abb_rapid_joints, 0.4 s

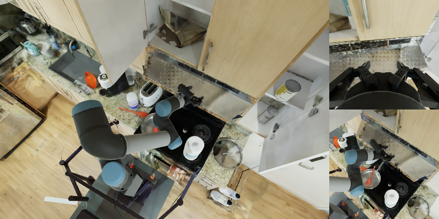R joints -214 -82 124 -197 -78 -5, 611 -185 920, 86 -32 -40, -35 -94 0, 85. Camera 11 -308 1825, 40 23 -89, 49 -87 0
MoveAbsJ [-213.7,-82.4,123.8,-197.3,-77.9,-5.5], vmax, fine, tool0;
g_MoveTo 84.7;

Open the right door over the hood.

MoveAbsJ [-214.0,-81.0,106.0,-179.7,-61.0,-12.8], vmax, fine, tool0;
g_MoveTo 84.6;
